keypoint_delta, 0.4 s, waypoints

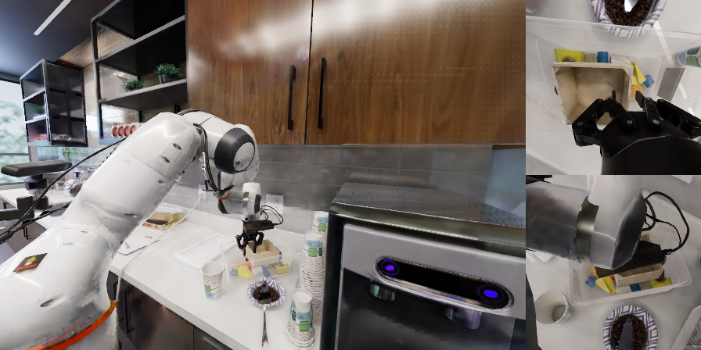R -54 467 841, 0 100 0, -91 0 -42, 46. Camera 558, 0 10 99, 100 -2 0

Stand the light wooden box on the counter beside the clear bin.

R499500501463500480539500515
